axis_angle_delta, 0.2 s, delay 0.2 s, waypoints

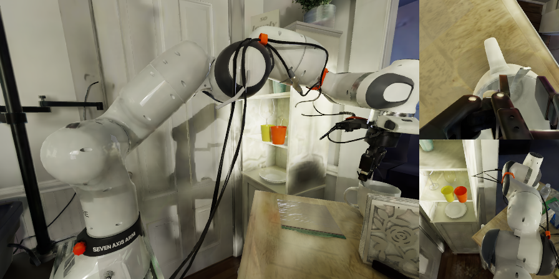R 711 -272 207, 0 17 -99, 100 0 0, 30. Camera 4 -437 452, 52 83 -20, 84 -54 -3

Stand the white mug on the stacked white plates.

position: -1.1 1.9 4.0; rotation: -0.93 -0.18 0.32 13.6; gripper: 3.9
